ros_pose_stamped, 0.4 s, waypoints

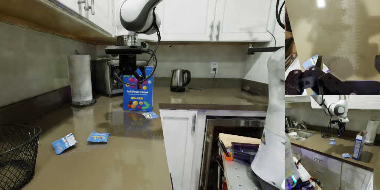R 541 -59 161, -1 0 -100, 97 23 -1, 89. Camera 239 533 289, 36 -91 -23, -93 -37 1
pose: {position: {x: 0.5409, y: -0.0586, z: 0.1606}, orientation: {x: -0.621, y: -0.784, z: 0.003, w: 0.004}}
gripper: {position: 0.0888}

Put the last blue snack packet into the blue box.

pose: {position: {x: 0.5709, y: 0.0542, z: 0.0633}, orientation: {x: -0.561, y: -0.799, z: -0.125, w: 0.177}}
gripper: {position: 0.0890}
